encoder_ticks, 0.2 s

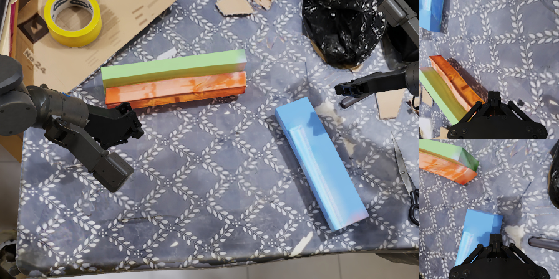R joints 84 55 -99 -58 70 44 54, 524 -323 97, 22 59 -78, 50 -75 -43, 0. L joints -89 45 109 -91 -10 -18 -38, 446 47 89, 10 -62 -78, -53 63 -57, 0. Camera 160 -1 883, 32 -9 -94, -4 -100 8
2999,2671,922,1393,2847,2554,2665,0,1037,2560,3294,1016,1937,1840,1615,0

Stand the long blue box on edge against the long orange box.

2985,2652,910,1437,2841,2548,2694,0,1037,2556,3293,1021,1925,1839,1606,0
